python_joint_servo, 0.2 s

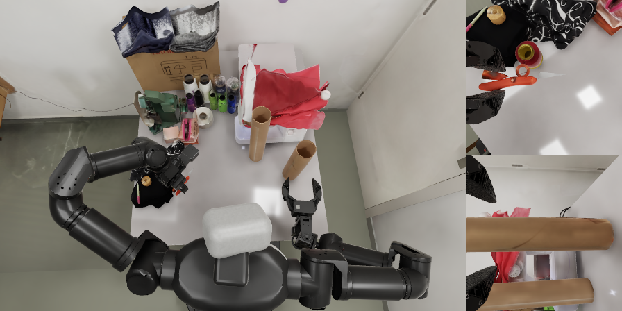R joints -25 -86 87 -144 140 26 71, 366 -253 224, 98 0 -20, 0 100 0, 92. L joints 45 128 36 -122 143 54 37, 306 238 160, 0 1 -100, -58 -82 0, 27. Camera 42 -3 1337, 33 2 -94, 7 -100 0
right.servo_j([-0.433, -1.497, 1.515, -2.511, 2.451, 0.456, 1.242])
right.gripper.move(0.092)
left.servo_j([0.791, 2.239, 0.634, -2.137, 2.500, 0.949, 0.639])
left.gripper.move(0.027)

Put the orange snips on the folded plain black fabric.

left.servo_j([0.598, 2.068, 0.509, -2.120, 2.613, 1.040, 0.747])
left.gripper.move(0.021)
